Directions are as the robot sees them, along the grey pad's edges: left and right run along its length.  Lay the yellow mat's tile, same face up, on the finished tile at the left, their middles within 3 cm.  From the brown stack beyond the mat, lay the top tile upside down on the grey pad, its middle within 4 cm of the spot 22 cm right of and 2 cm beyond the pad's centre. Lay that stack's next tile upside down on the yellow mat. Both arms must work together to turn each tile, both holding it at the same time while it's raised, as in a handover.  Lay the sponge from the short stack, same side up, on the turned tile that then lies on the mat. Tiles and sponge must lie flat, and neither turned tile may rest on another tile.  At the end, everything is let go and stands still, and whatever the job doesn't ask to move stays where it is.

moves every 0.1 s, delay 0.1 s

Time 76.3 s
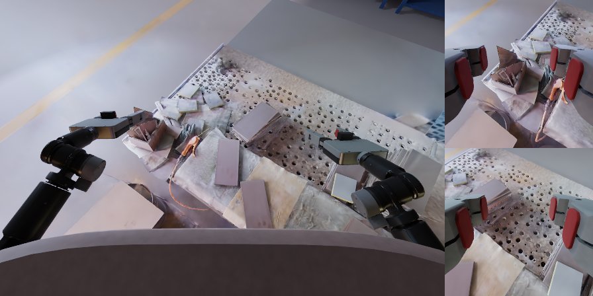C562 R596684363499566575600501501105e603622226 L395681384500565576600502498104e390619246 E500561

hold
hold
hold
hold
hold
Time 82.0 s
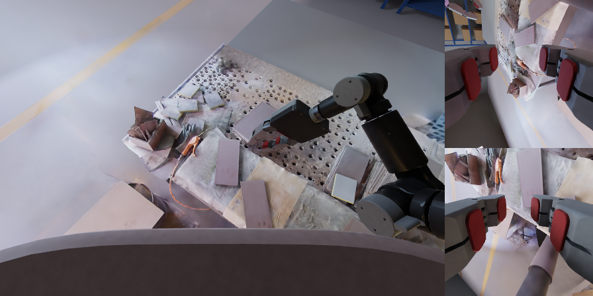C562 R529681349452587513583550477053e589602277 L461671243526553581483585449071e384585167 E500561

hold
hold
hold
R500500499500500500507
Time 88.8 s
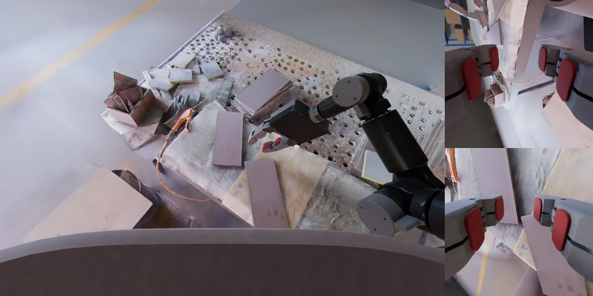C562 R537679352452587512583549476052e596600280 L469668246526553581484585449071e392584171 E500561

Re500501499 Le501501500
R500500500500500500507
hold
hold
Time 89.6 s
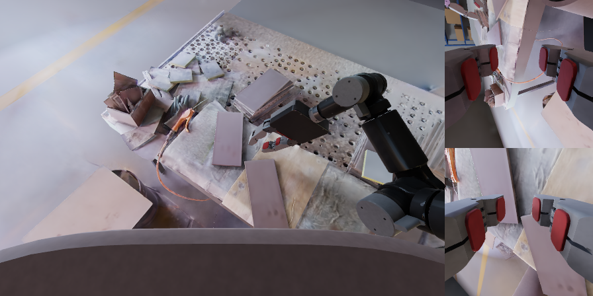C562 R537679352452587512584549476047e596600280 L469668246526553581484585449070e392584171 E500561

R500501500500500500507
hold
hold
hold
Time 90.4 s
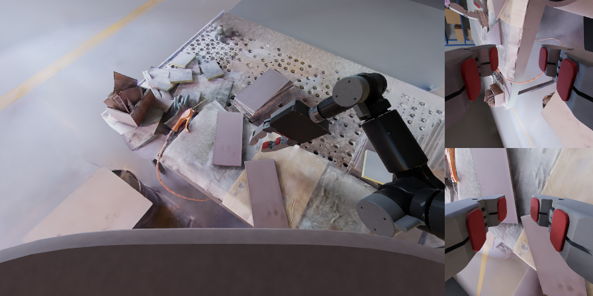C562 R537679352452587512584549476050e596600280 L469668246526553581484585449072e392584171 E500561

R500500500500500500506
hold
hold
R500501500500500500507
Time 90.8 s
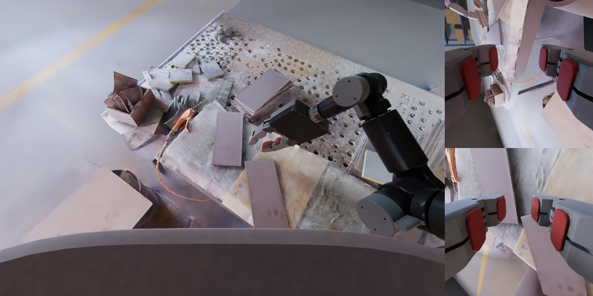C562 R537679352452587512584549476054e596600280 L469668246526553581484585449070e392584171 E500561

hold
hold
R500500500500500500507
hold
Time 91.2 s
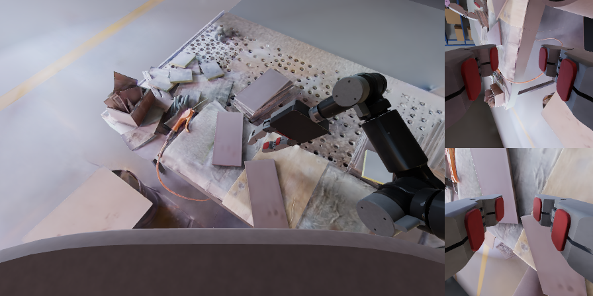C562 R537679352452587512584549476053e596600280 L469668246526553581484585449069e392584171 E500561

hold
hold
R501501500500500500508
hold
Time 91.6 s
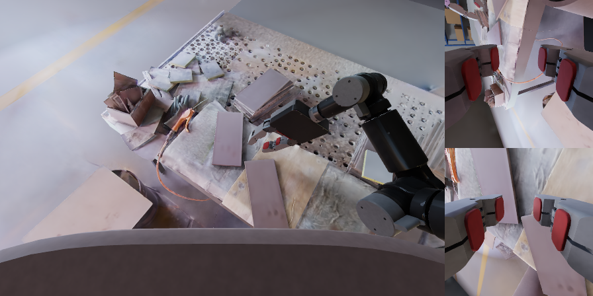C562 R537679352452587512584549476049e596600280 L469668246526553581484585449071e392584171 E500561

hold
R500500500500500500508
hold
hold
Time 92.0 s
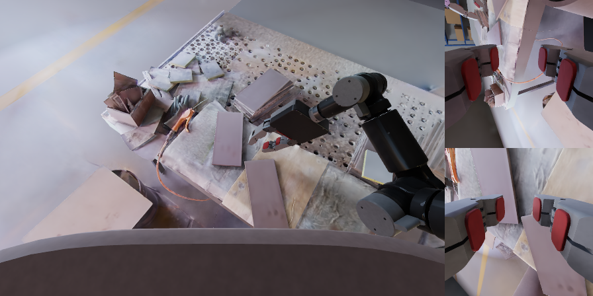C562 R537679352452587512584549476048e596600280 L469668246526553581484585449071e392584171 E500561

R500500500500500500505
R500500500500500500505
hold
hold
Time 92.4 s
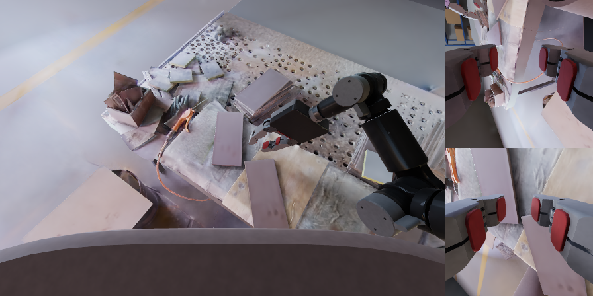C562 R537679352452587513584549476046e596600280 L469668246526553581484585449072e392584171 E500561

R500500500500500500508
hold
hold
R499513503500500500505
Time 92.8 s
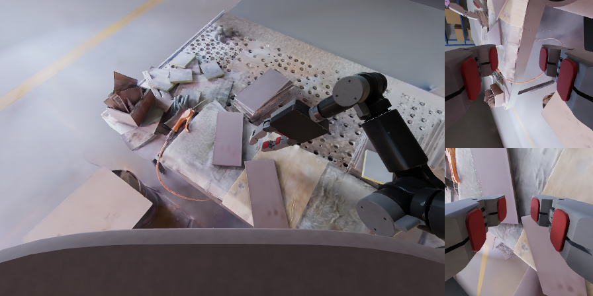C562 R537679352452587513584549476048e596600281 L469668246526553581484585449071e392584171 E500561

R498526506500500500505
R499530505
R500529503500499500500
R500521499500499500508
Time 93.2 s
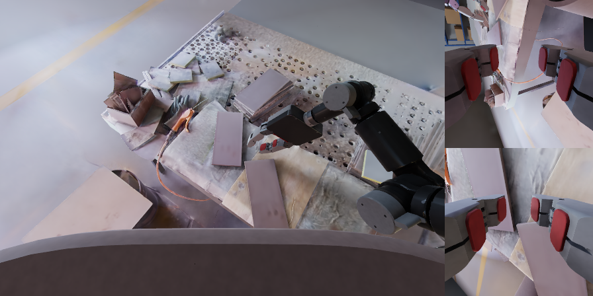C562 R535689355452587513583550477050e596599281 L469668246526553581484585449069e392584171 E500561

R501514494
R502508490
R503505486500500500506
R504504478
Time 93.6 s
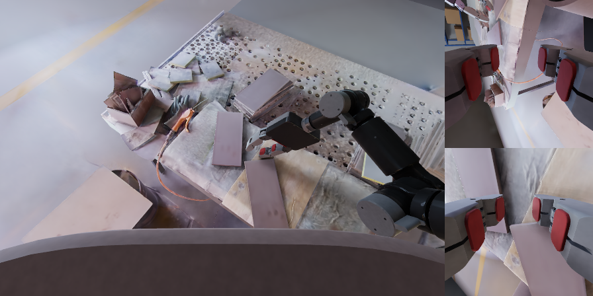C562 R536693352452587513584550477051e597601279 L469668246526553581484585449070e392584171 E500561

R505502472
R505501470
R505501468
R504500473
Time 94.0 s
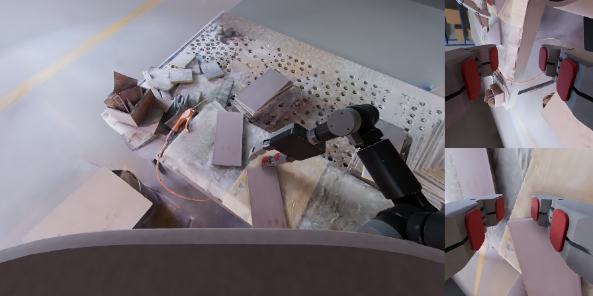C562 R538693341451586513583550478050e598610268 L469668246526553581484585449071e392584171 E500561

R505503475
R503501484
R501500489
R500489498
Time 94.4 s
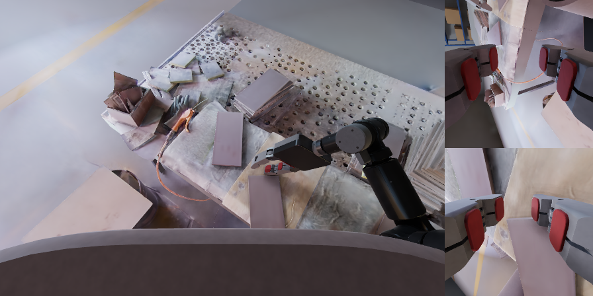C562 R540693333451586514583551478051e598614260 L469668246526553581484585449071e392584171 E500561

R500479505
R499467509
R497456513500500501507
R494456518499503507500
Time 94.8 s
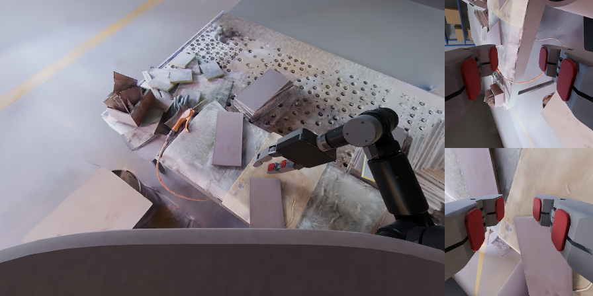C562 R540684333452587512584549476053e598612263 L469668246526553581484585449070e392584171 E500561

R492460519497507512500
R490463519493513523500
R489463522490518533506
R490465522488520537500
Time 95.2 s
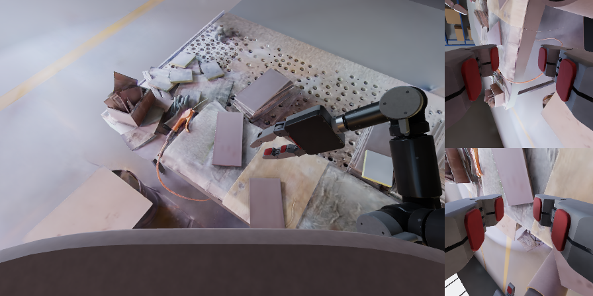C562 R535664342427567515556571457050e599609268 L469668246526553581484585449069e392584171 E500561

R489466522488521538500
R490468520488521533506
R490468518489520528505
R490469517488521527500
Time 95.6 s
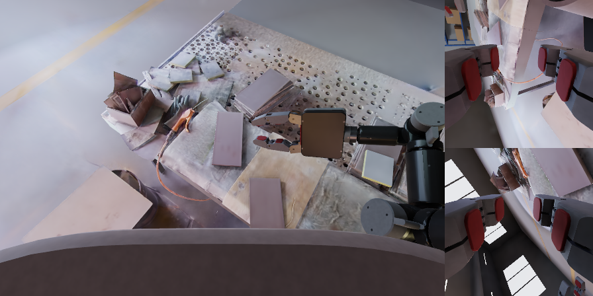C562 R531650351411533530507578437051e600610264 L469668246526553581484585449070e392584171 E500561

R489468517488522526500
R489469517488522525509
R488471513489520523500
R490479509492514517500e469498471
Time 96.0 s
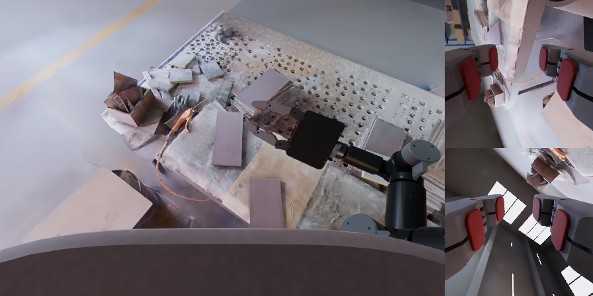C562 R526637359417507556458558430049e585613252 L469668246526553581484585449072e392584171 E500561

R493487506495509511505e487501478
R496495501498504505505
hold
hold
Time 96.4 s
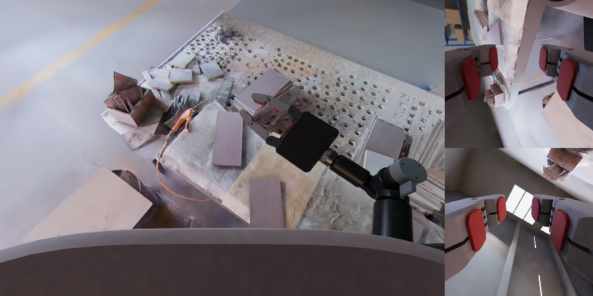C562 R524632361424500565442547433045e576612243 L469668246526553581484585449070e392584171 E500561

R500500500500500500509
hold
hold
R500500500500500500506
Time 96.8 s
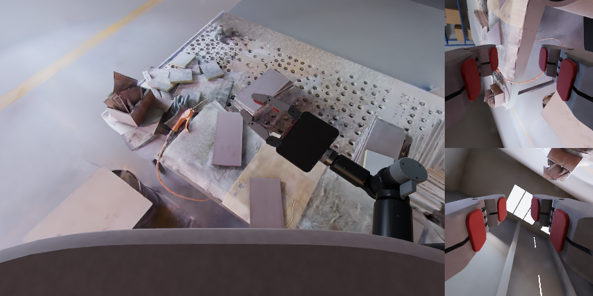C562 R524632361424500565442547433053e576612243 L469668246526553581484585449068e392584171 E500561

hold
hold
hold
R500500500500500500507
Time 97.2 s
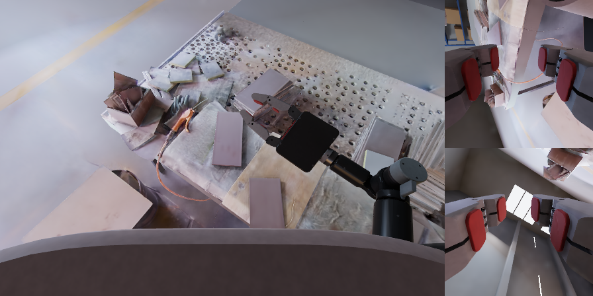C562 R524632361424500565442547433054e576612243 L469668246526553581484585449070e392584171 E500561

hold
hold
R501501500500500500506
R501501500500500500505
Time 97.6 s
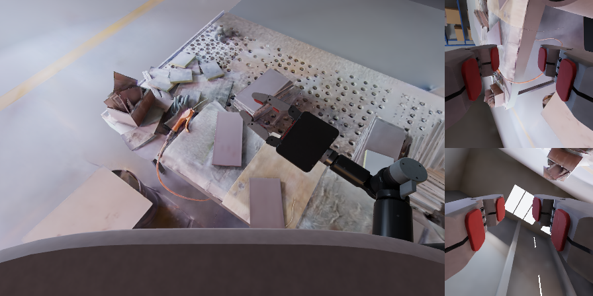C562 R524632361424500565442547433052e576612243 L469668246526553581484585449070e392584171 E500561

hold
hold
R500500500500500500508
hold
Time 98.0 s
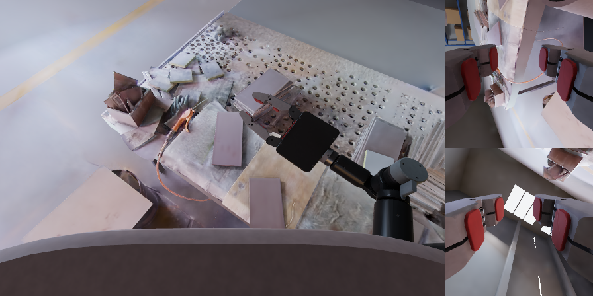C562 R525632361424500565442547433052e576612243 L469668246526553581484585449072e392584171 E500561

hold
hold
R500500500500500500505
hold
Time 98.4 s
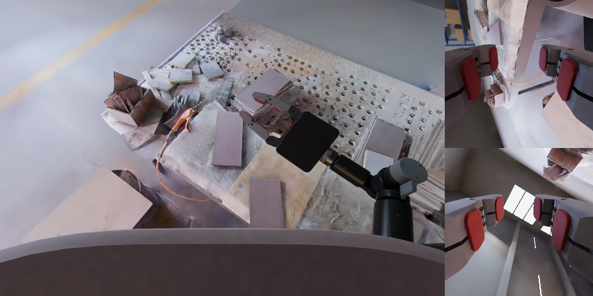C562 R525632361424500565442547433051e576612243 L469668246526553581484585449071e392584171 E500561

hold
R500501500500500500509
hold
hold
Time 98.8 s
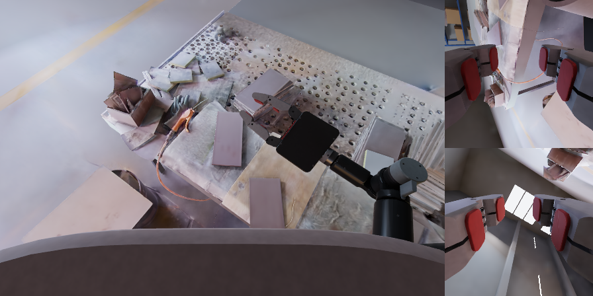C562 R525632361424500565442547433048e576612243 L469668246526553581484585449070e392584171 E500561

R500500500500500500506
hold
hold
hold
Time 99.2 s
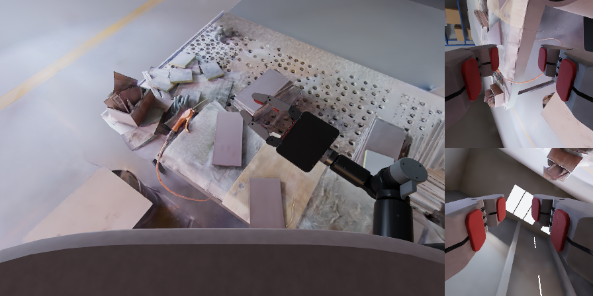C562 R525632361424500565442547433046e576612243 L469668246526553581484585449069e392584171 E500561

R500500500500500500507
hold
hold
R500500500500500500505
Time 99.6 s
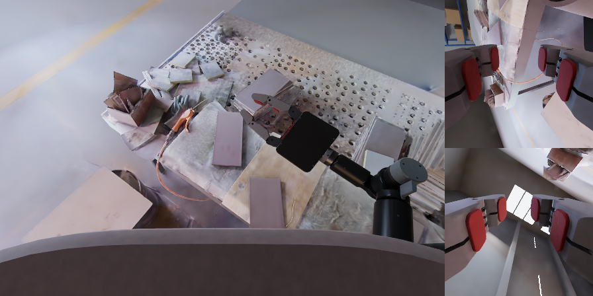C562 R525632361424500565442547433050e576612243 L469668246526553581484585449072e392584171 E500561

R500501500500500500505
B500497494
B500495489
R501500500500500500507 B500492484
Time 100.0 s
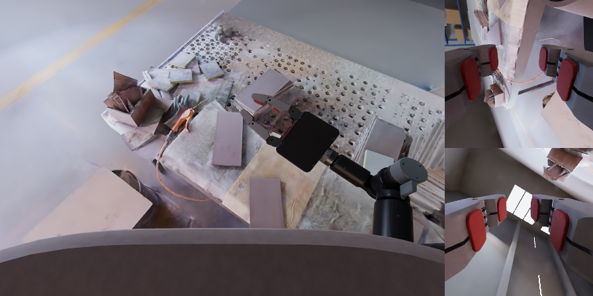C562 R525632361424500565442547433049e577612243 L469668246526553581484585449072e392584171 E500561

B500491481
B500490480
B500490479
R500500500500500500506 B500490479
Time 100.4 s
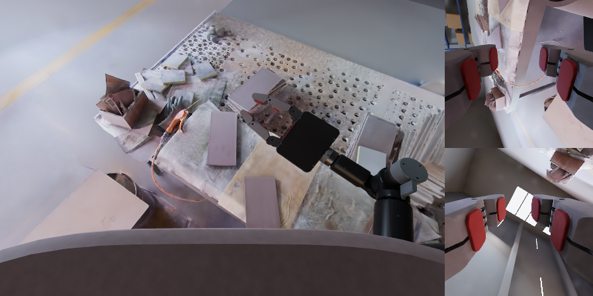C561 R523631362425500566441547434054e573611243 L465668247527553580483585450069e387583173 E500561

B500490479
B500490479
R500500500500500500507 B499490479
R500500500500500500505 B499490479
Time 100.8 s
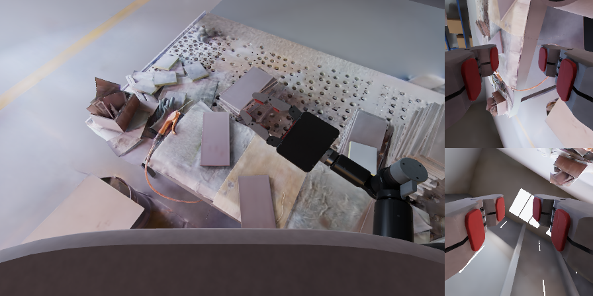C561 R520632362425500566442547433053e572612243 L464669247526553581484585450069e387584172 E500561

B500490479
B500490479
R500500500500500500507 B500490479
B500490479
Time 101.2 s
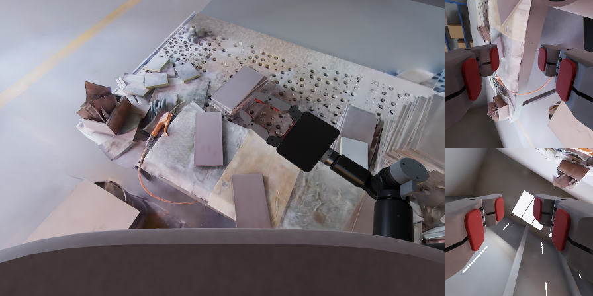C562 R519632357425500567441547434052e569612238 L461668243527553580483585450071e383583169 E500561

B500490479
R500500500500500500505 B500490479
R500500500500500500505 B500490479
B500490479
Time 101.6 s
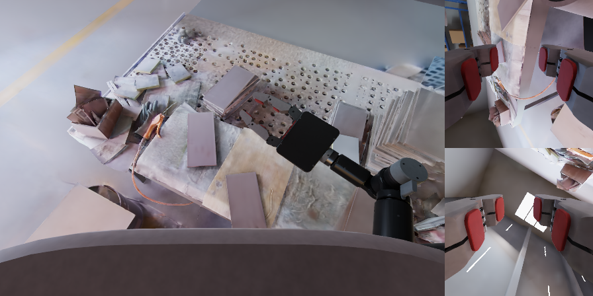C562 R522632362425500566441547434047e573612243 L465668247527553580483585450072e388583173 E500561

B500490479
R500501500500500500508 B500491479
B500491479
B500491479
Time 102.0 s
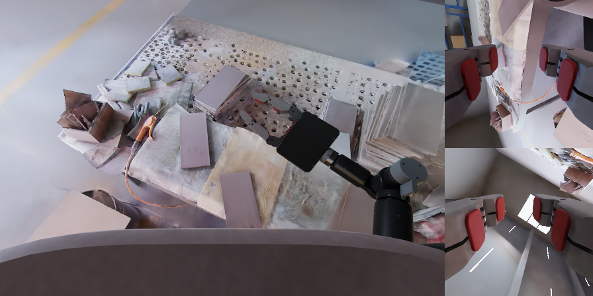C562 R521637360425500567441547434045e571617241 L463674246527553580483585450070e385589172 E500561

R500500500500500500506 B500490479
R500500500500500500505 B500490479
B500490479
B500490479
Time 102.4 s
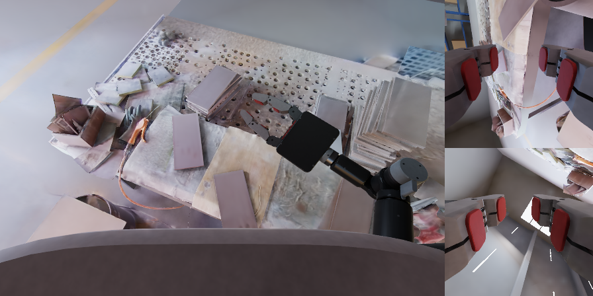C562 R523632354425500566441547434045e573613235 L465669240527553580483585450068e387584165 E500561

R500500500500500500509 B500490479
B500490479
B500490479
R500500500500500500507 B500490479
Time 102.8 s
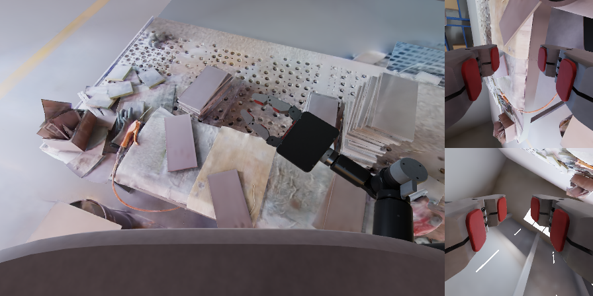C562 R521634360425500566441547434048e571614241 L464670245527553580483585450070e386585171 E500561

B500490479
B500491479
B500491479
R500501500500500500506 B500491479
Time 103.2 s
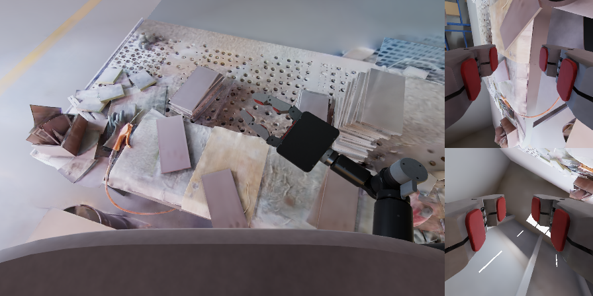C562 R524632359425500566441547434051e575612241 L467668245527553580483585450072e390584170 E500561

B500490479
B500490479
R500500500500500500507 B500490479
R500500500500500500505 B500490479
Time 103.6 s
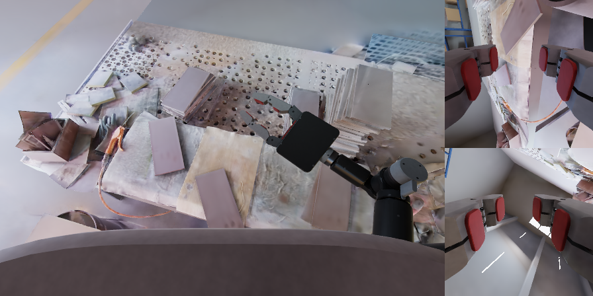C562 R521635361425500566441546434053e571615243 L464671247527553580483585450070e386586172 E500561

B500490479
B500490479
R500500500500500500507 B500491479
B500491479
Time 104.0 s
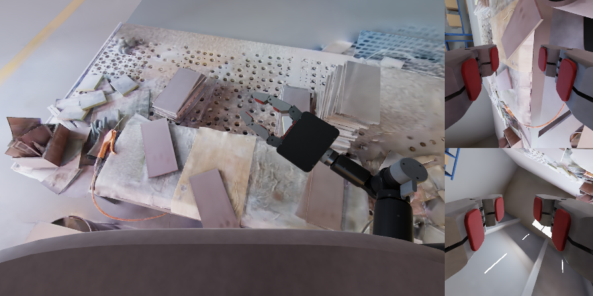C562 R523637360425500566441546434053e573617242 L466673246527553580483585450069e388589172 E500561

B501491479
R500500500500500500505 B501490479
B500490479
B500490479
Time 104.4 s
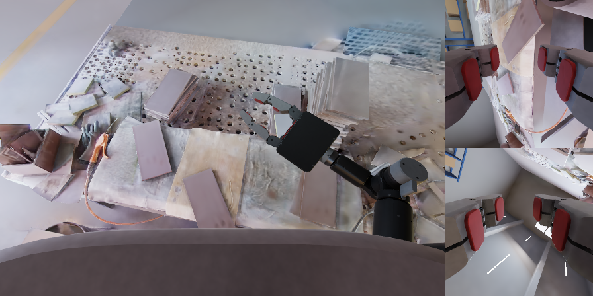C562 R524632354425500566442546433048e575612235 L468668239526553581483585450072e390584164 E500561

B500491479
R500501500500500500509 B500491479
B500491479
B500490479
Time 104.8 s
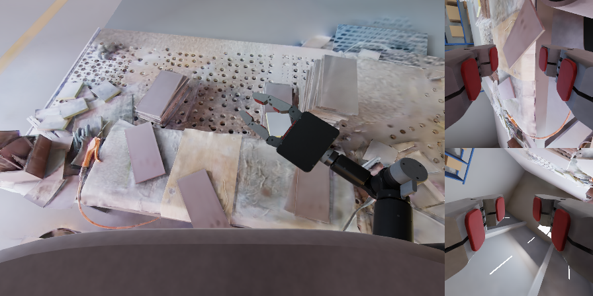C562 R523634356424500566442546433046e574614238 L466670241526553581484585450072e389585166 E500561

R501500500500500500505 B500490479
B501490479
B501490479
B501491479
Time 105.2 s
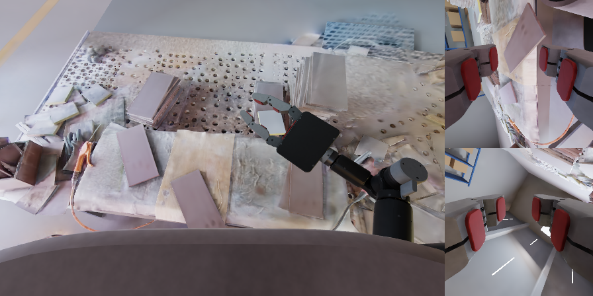C562 R524634361425500566442546433047e575614242 L467670246527553580483585450071e389586171 E500561

R500501500500500500507 B500491479
B500491479
B500490479
B500490479
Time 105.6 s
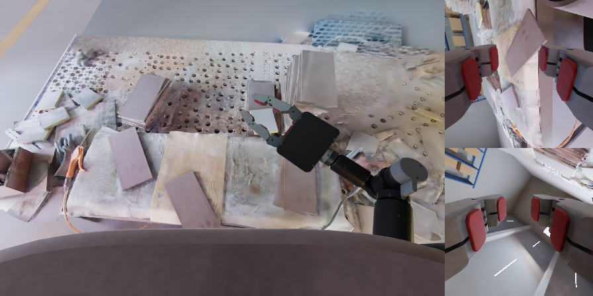C562 R523634360425500566442547433046e574614242 L466670245527553580483585450068e388585170 E500561

R500500500500500500507 B500490479
B500491479
B500491479
R500500500500500500508 B500493484
